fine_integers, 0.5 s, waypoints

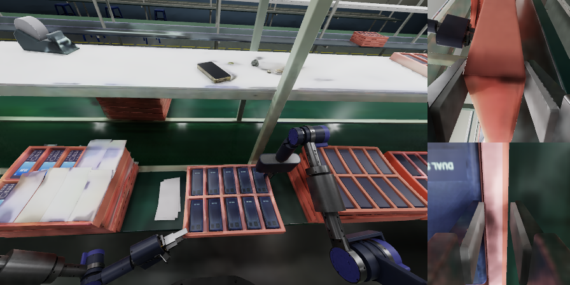R 579 -280 97, 11 -5 -99, -2 -100 5, 18. L 356 103 66, 41 -91 0, -9 -4 -99, 35. Camera 203 37 754, 67 -8 -74, -6 -100 5
57853,-27990,9735,30876,-268,1748,1772,35569,10296,6649,-5358,20030,-20481,3451

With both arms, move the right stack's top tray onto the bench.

57852,-27605,8802,30840,-257,1794,486,35584,10612,4832,-5297,20002,-20460,2376
